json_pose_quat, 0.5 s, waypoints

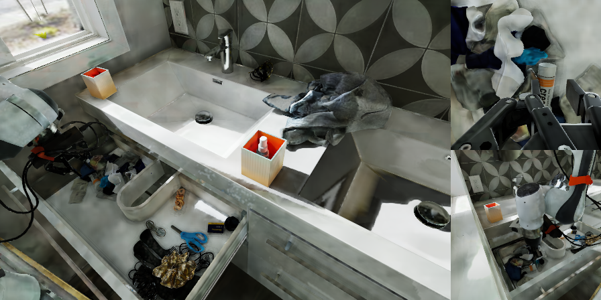R 351 193 -141, 15 -14 -98, -93 33 -19, 31. Camera 111 -489 444, 62 35 -71, 44 -89 -5
{"arm": {"position": [0.351, 0.193, -0.141], "rotation": [0.019, -0.570, 0.815, -0.101], "gripper": 0.031}}

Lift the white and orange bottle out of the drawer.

{"arm": {"position": [0.351, 0.218, -0.155], "rotation": [0.047, -0.561, 0.823, -0.076]}}
